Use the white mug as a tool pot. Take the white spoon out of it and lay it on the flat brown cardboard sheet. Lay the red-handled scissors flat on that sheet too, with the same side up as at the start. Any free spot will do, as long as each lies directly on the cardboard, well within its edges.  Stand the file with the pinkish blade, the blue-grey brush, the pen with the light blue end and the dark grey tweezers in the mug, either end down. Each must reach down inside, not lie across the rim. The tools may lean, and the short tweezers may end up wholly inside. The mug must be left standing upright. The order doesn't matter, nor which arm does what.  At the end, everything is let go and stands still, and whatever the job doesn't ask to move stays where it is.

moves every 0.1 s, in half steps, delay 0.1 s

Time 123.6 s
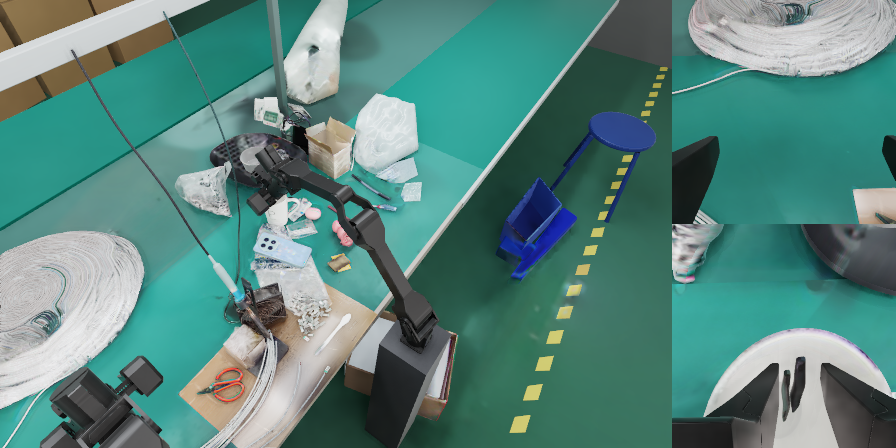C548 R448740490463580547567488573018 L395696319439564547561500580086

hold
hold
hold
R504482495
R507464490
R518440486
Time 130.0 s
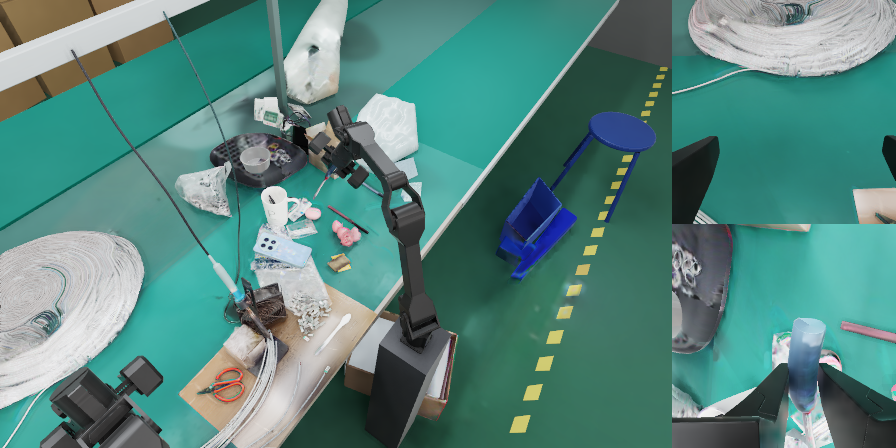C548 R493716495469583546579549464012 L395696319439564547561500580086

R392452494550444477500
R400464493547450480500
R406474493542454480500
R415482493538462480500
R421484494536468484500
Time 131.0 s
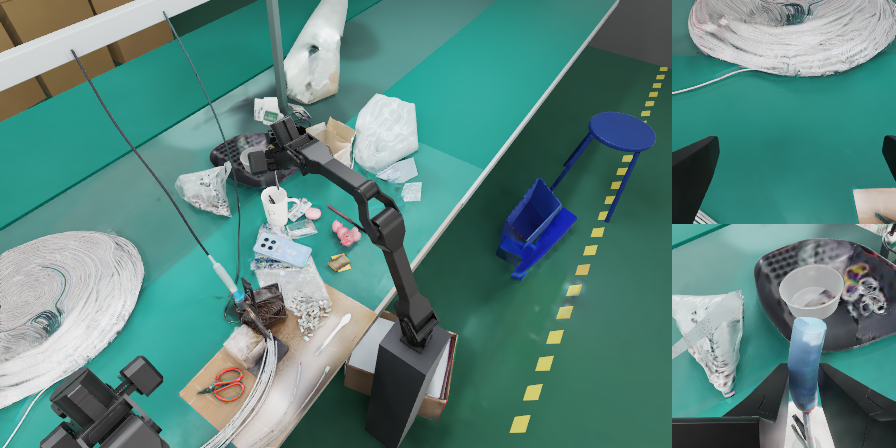C548 R453704492450558564585519550012 L395696319439564547561500580086

R478496499509490495500
R487496499505496498500
R496498500
hold
hold
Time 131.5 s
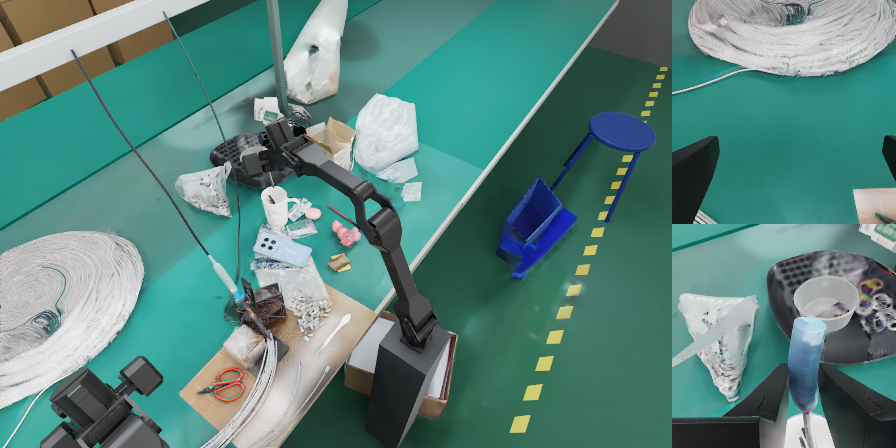C548 R449704492447556564582514555012 L395696319439564547561500580086

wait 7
R502518501
R504540502
R504558502
R504564502
R505570503
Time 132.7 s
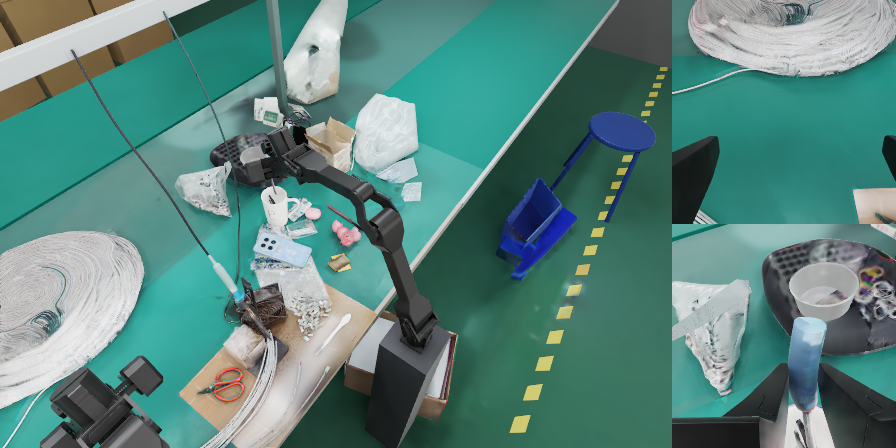C548 R450712492448556564583514555012 L395696319439564547561500580086

R504568502
R503554499
R501540498
R502536501
R501536503
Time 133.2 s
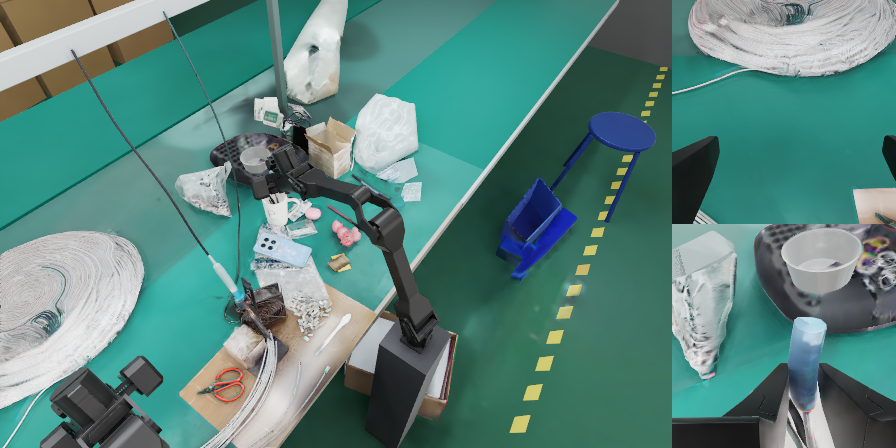C548 R451726492448556564583514555012 L395696319439564547561500580086

R502532501
R502528501
R504514502500500500514
R500506500500500500514
R498500499500500500509
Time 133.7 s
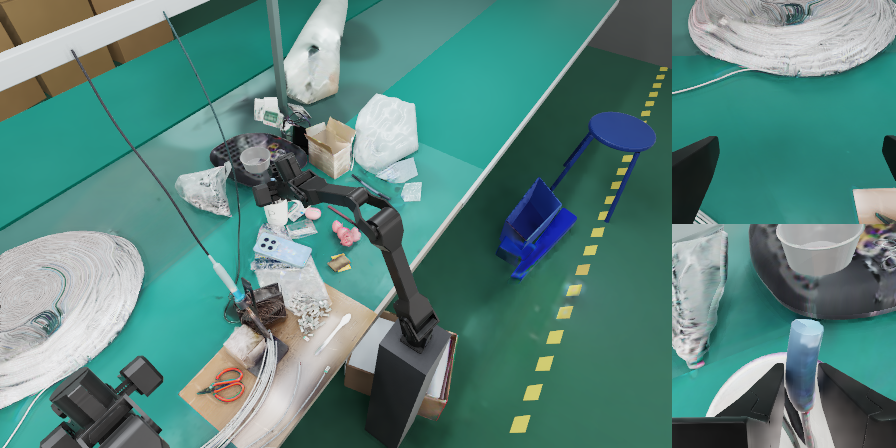C548 R452732492448556564583514555022 L395696319439564547561500580086

hold
hold
hold
R506480492
R512462484
R530448474499498497500
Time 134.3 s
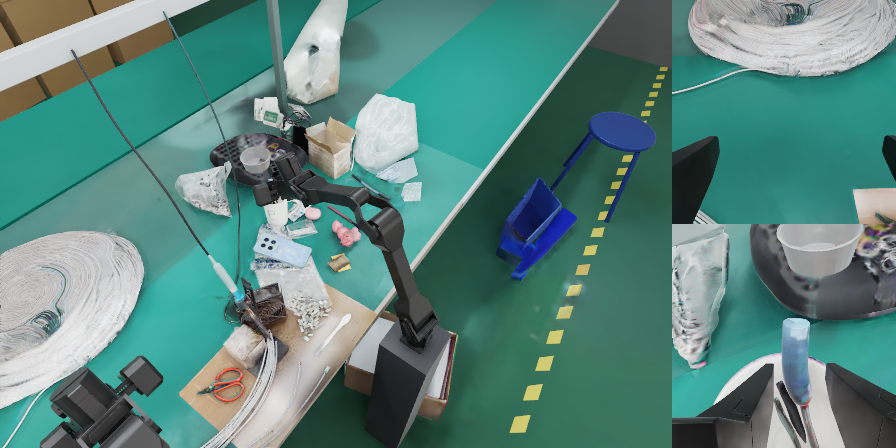C548 R452730491448556564583514555027 L395696319439564547561500580086

R541440469498498495500
R575470473495496482500
R601504477492492470500
R624536481488490464500
R628542481487488463500
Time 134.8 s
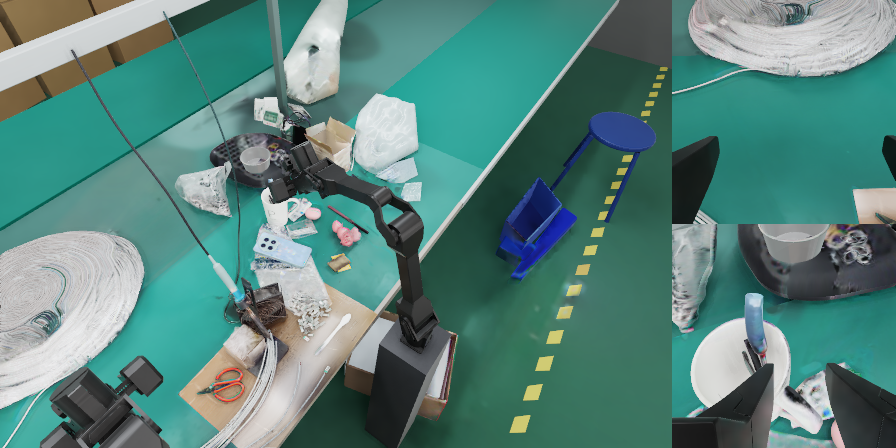C548 R469723485454565560582505558027 L395696319439564547561500580086

R626552482483486466500
R621552482481486469500
R607550484483486474500
R599548487485488480500
R583542488485488484500
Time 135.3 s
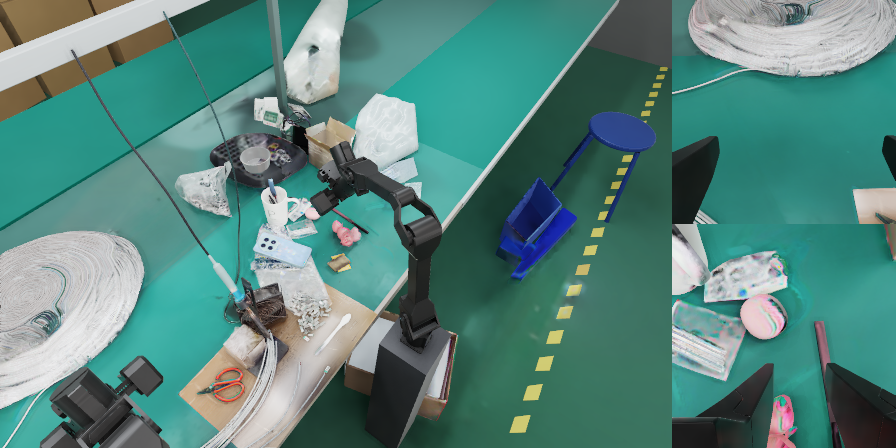C548 R499734481467583544574493567027 L395696319439564547561500580086

R574540488485490489500
R558532490488492492500
R548528492490492493500
R533520496494494495500
R524514496495496496500
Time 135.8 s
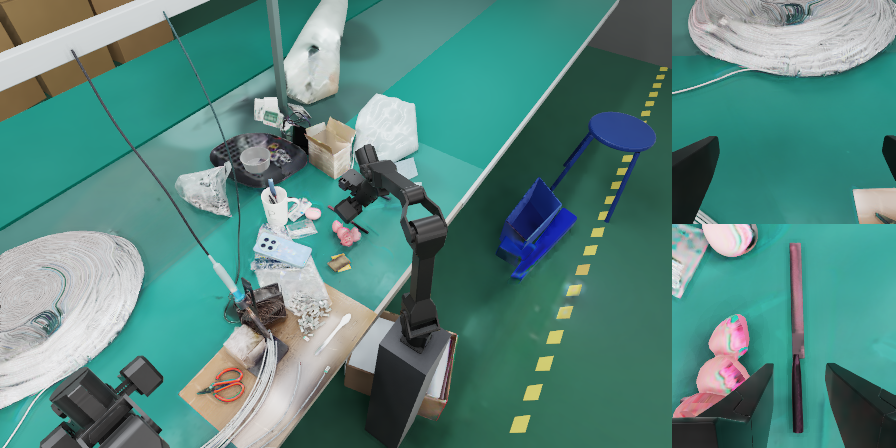C548 R515741479471590533568495573027 L395696319439564547561500580086

R511508496
R504504497
hold
hold
hold
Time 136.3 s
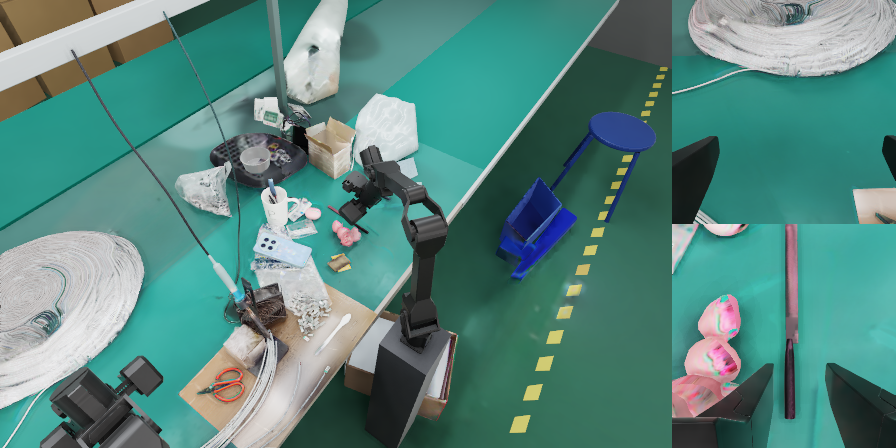C548 R517743478472591531567495574027 L395696319439564547561500580086

hold
R499514506490500502494
R499528511481500507494
R498542514472500509500
R498548514469500510500
R497544512476500509500
R497538505484500506500
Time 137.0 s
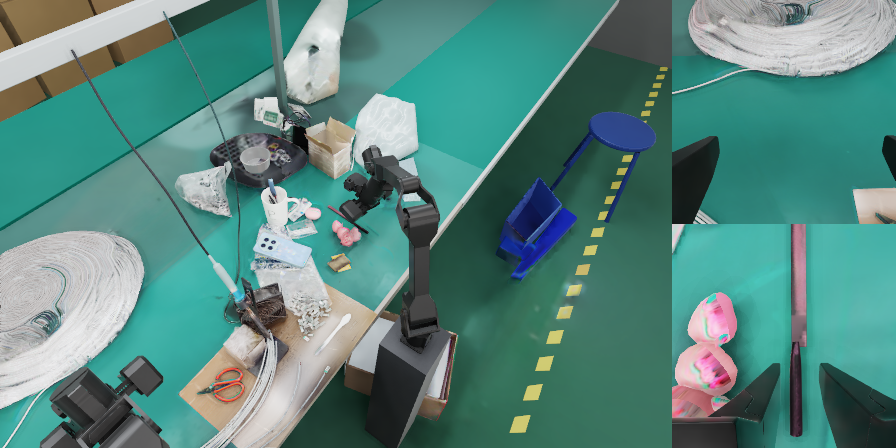C548 R517751481466593514567513573020 L395696319439564547561500580086

R497534501493500501500
R496534498
R497532496
R497526496
R498516499
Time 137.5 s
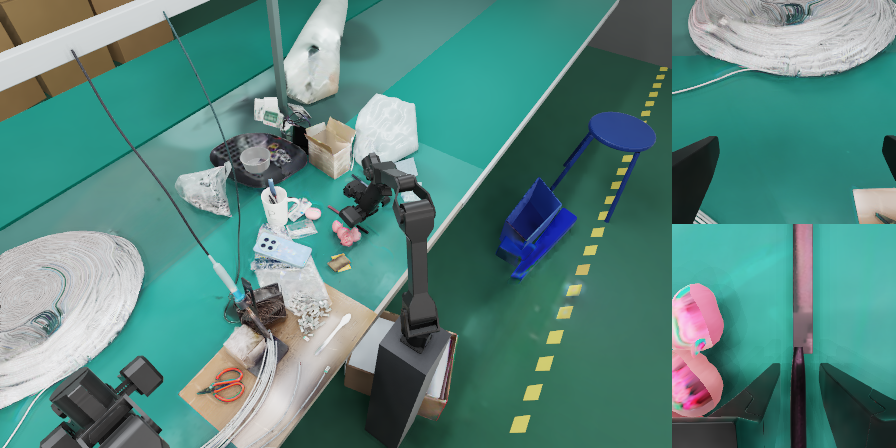C548 R516760480465593509566517573020 L395696319439564547561500580086

R499514497
R498506499499500502494
R502504501499500502494
R500502500500500500490
R501502498500500500493
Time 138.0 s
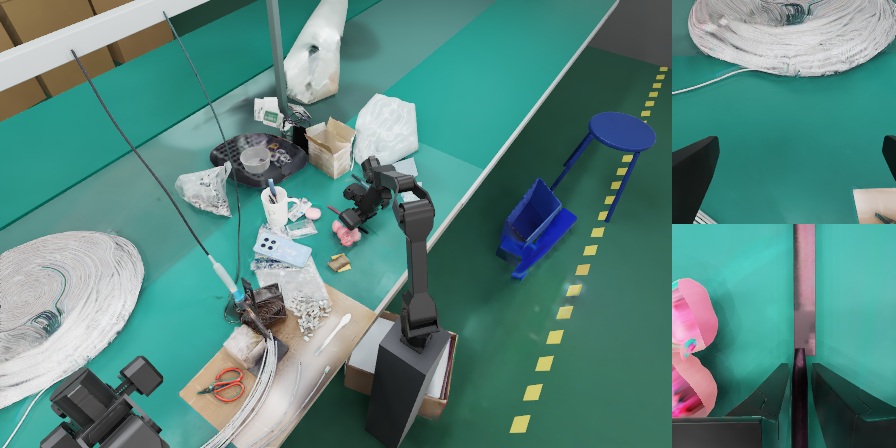C548 R516762480465593509566518573010 L395696319439564547561500580086

R503482504500502500494
R505462504498500499495
R502428510499506502495
R499408511498512504495
R473406510489542515504
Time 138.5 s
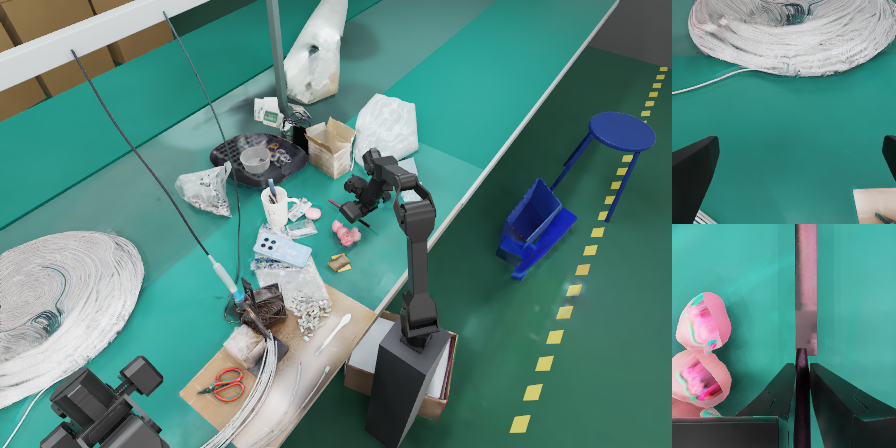C548 R516752481465593509568519571006 L395696319439564547561500580086

R449414509482568525500
R428418508477586531500
R423418508473592534500
R421418509470592537500
R420418506466592539500
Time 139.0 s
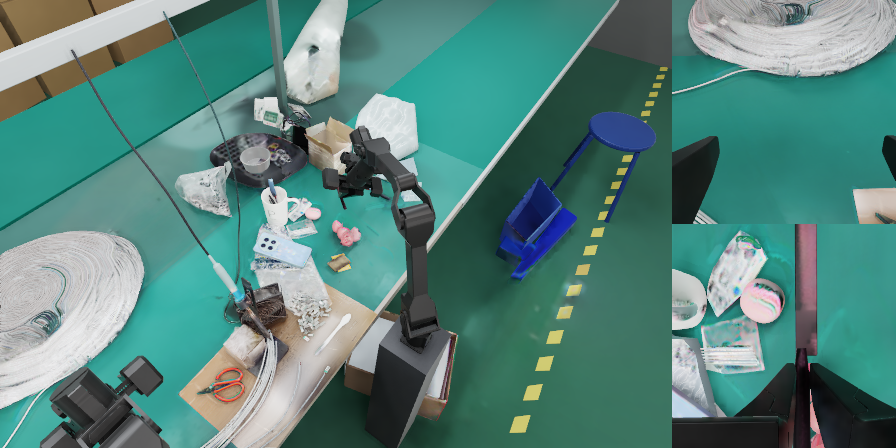C548 R502732484455587520589543511006 L395696319439564547561500580086

R420422506463588542500
R419424508460586547500
R416428509458582551500
R415430506457578555500
R417436507455570554500
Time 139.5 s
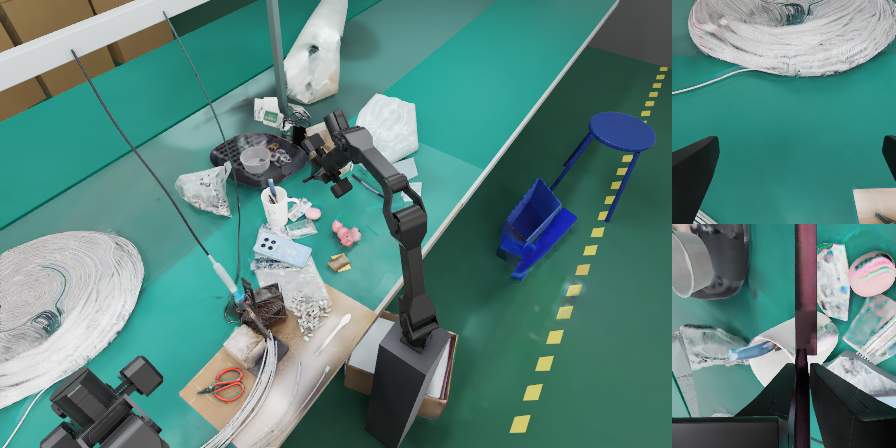C548 R481713486444577531548561436006 L395696319439564547561500580086

R419444508456564552500
R423456508457556548500
R428464508455552548500
R437474508460542543500
R440476505463536540500
